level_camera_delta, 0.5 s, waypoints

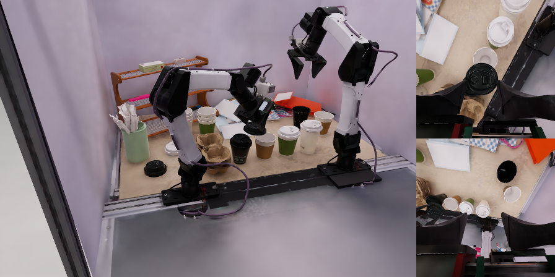R 408 368 1203, -19 94 29, 92 7 38, 85. L 175 498 1005, 52 74 42, 64 0 -77, 74. Camera 675, -1 49 87, 100 1 0

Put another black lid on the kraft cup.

R500500500500500500501 L513503510501499500498
